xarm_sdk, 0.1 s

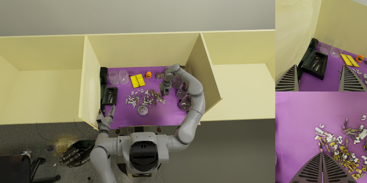R 514 -243 25, -8 0 -100, 6 100 0, 0. L 348 265 157, 92 1 -39, 14 -94 30, 119. Camera -121 33 1352, 46 -2 -89, -4 -100 0
right.set_servo_cartesian([514.1, -243.1, 25.2, -179.9, -4.5, 176.3])
right.set_gripper_position(0)
left.set_servo_cartesian([348.1, 264.7, 157.3, 142.3, -60.7, 42.3])
left.set_gripper_position(843)

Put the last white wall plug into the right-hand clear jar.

right.set_servo_cartesian([515.2, -243.8, 22.9, -180.0, -4.3, 176.2])
